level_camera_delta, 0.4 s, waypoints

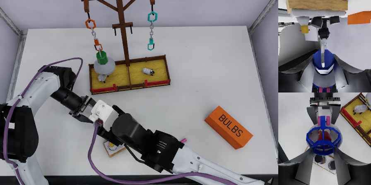R -107 689 165, -70 53 48, 53 -6 85, 41. L -159 773 205, 71 58 -40, 52 -5 85, 36. Camera 899, -2 93 37, 100 2 0

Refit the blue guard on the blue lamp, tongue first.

R500500500500500500459 L498499497500500500464
